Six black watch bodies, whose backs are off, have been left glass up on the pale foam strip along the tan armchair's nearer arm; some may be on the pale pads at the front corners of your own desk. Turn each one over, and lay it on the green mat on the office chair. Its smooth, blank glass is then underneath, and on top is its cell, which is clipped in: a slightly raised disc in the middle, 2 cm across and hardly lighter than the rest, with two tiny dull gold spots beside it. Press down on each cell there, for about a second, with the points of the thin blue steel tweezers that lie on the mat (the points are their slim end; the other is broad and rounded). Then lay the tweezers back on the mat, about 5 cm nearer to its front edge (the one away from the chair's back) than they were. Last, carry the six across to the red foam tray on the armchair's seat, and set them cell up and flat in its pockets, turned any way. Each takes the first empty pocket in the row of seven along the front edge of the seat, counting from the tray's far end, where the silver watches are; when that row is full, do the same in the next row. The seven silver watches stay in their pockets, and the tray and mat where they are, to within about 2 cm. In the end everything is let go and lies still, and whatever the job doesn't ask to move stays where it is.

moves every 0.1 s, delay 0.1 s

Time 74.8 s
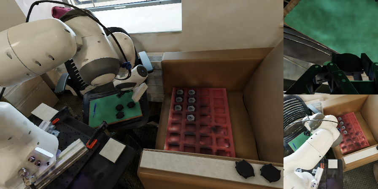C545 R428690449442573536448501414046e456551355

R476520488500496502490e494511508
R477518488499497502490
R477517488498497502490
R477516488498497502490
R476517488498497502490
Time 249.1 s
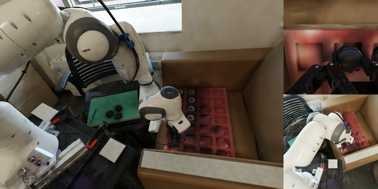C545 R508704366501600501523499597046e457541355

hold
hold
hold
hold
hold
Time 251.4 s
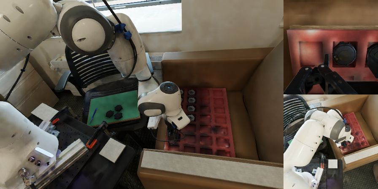C545 R506697367500600500522500598069e455535357

R448475522
R459484514
R461488513500499498500
R463488514500498498500
R461487517
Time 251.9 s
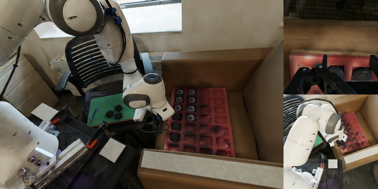C545 R490692375498600500518500598073e451526363

R470487514
R468486516500499498507
R466485517500499498507
R462485519501498498505
R470486515
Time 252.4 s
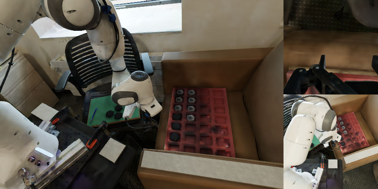C545 R475691382498600500515501599080e447523368

R469486515
R467485516500499498500
R463485519
R471486515
R469485516500499497505
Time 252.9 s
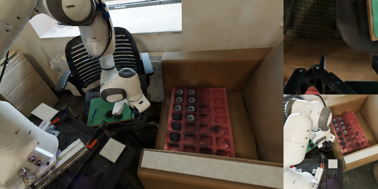C545 R462689388497600500512500599080e443521372

R468485517500498497505
R463484519501498497505
R472485515
R470484515
R469484516500499498500
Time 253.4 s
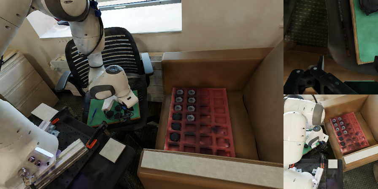C545 R449687395498600500509500600085e436520378

R465483518
R473484515
R471484517500499497500
R469484517501498497500
R464483519501498497500
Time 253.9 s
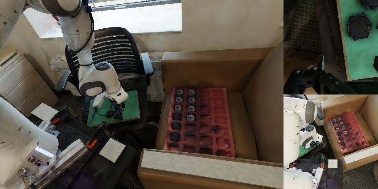C545 R438686400498600499507501600085e429518383

R472484515
R471484516
R471483516501499498500
R471483517
R473483516501499498500
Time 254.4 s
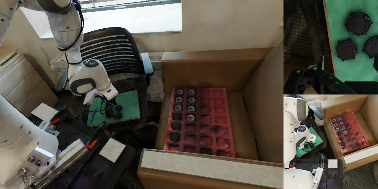C545 R425683406498600500504500600085e420516388

R478489513
R482494510
R487498508500500498500
R491499507
R494501507
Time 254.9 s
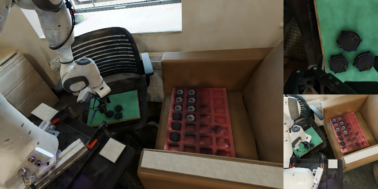C545 R416682410499600500502500600085e413515392

R496502507
R497504508
R497505508501500499500
R497506507
R499505506
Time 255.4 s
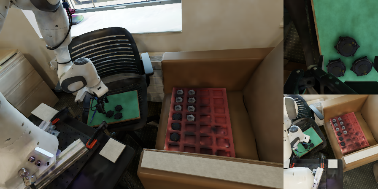C545 R413682411499600500501500600085e410516393

R500504506
R501503506
R501503506
R501502505
R501502505
